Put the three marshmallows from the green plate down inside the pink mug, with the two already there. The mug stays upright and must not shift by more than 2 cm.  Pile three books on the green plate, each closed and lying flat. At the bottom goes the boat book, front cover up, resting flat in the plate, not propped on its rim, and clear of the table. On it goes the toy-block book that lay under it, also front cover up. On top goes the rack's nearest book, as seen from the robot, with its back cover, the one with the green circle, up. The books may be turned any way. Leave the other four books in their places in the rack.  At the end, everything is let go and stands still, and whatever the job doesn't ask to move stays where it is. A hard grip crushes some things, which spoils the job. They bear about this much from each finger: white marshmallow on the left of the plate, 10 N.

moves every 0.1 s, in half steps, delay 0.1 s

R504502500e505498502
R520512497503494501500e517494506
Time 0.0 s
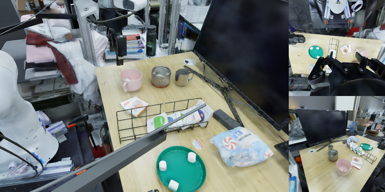C541 R476580386492600499462498593088e374495336

R542526493503490503500e540486515
R569544485505482502500e567480524
R597564475508476504500e594476535
R620582462508470504500e621474545
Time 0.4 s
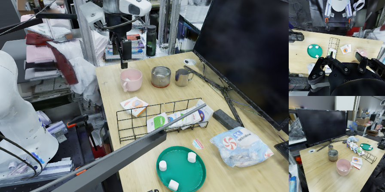C541 R480584386491600501458496591088e378494338

R639600444506466504500e644478555
R651616423501464504500e663486561
R654632403499462503500e677496562
R650646382494460502500e683512562
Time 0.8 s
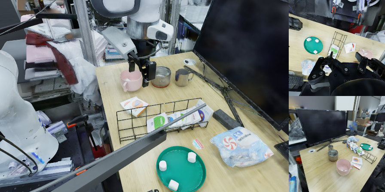C541 R497598378490599504445491583088e395492343

R644656364490456502500e684526560
R629658348485456501500e680540555
R614656336483454500500e673552547
R597648330481454501500e658562542
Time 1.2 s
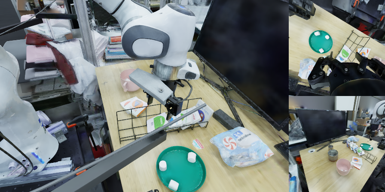C541 R514621358489599499430493571088e419494350

R579632332479456501500e643566534
R564614344478460504500e624566529
R552592365480464503500e603562524
R543568390484468502500e579552518
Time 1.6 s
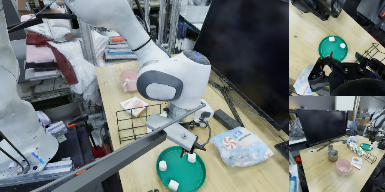C541 R523642334489599488418497557088e438502355

R535544421488476502500e555538511
R528520454492484501500e532524505
R523504476496490500500
R521494488497492499500
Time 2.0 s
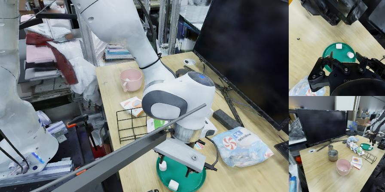C541 R525650324488598482413499549088e447508357

R517492489499494498500
R515492490
R513492489
R509494490
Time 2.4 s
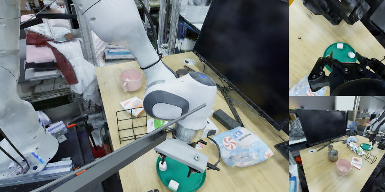C541 R527650323489598482412499548088e447508357

R506496493
R503500497
hold
hold
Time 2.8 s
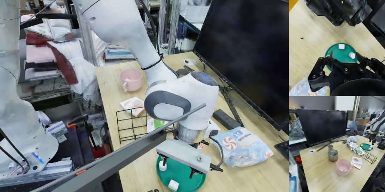C541 R528649322490598481412500547088e447508357

hold
hold
hold
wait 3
R500500500499500498460
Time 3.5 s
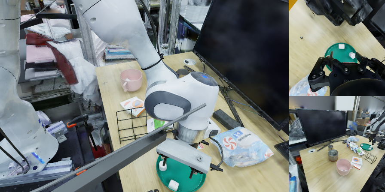C541 R528649322489598481411499546088e447508357

R500500500499500498460
R500500500499500498460
R498500501500500500467
R498500501500500500477
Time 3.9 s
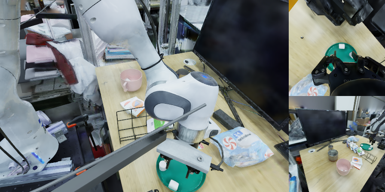C541 R528649322490598481411500546060e447508357

R498500501500500500487
hold
hold
hold
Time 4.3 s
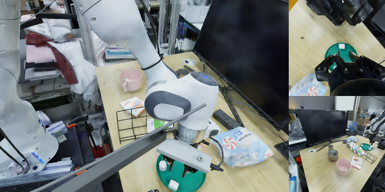C541 R528649322490598481411500546042e448509357

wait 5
R497518497
R497534491
R497554486
R497568482
R498570484
R500566487
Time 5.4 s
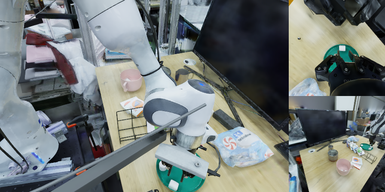C541 R527656320490597480411500546042e451511357

R504552492
R507540495
R510522498
R513510500
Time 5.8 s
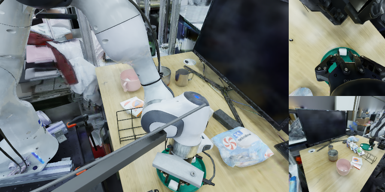C541 R525664318489597479411500546042e455515357

R513504501
R513502501
R513502501
R511502502
